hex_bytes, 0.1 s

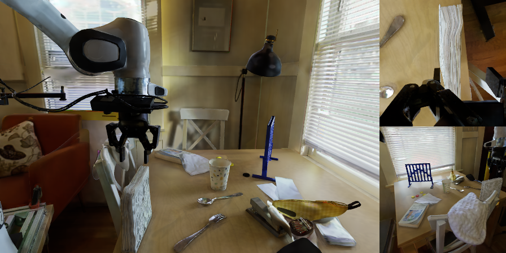R -148 221 546, -2 100 0, -100 -2 8, 62. Camera 440, 0 23 97, 100 -2 0

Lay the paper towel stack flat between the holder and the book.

80A7F583B7FD7FD7F24B7
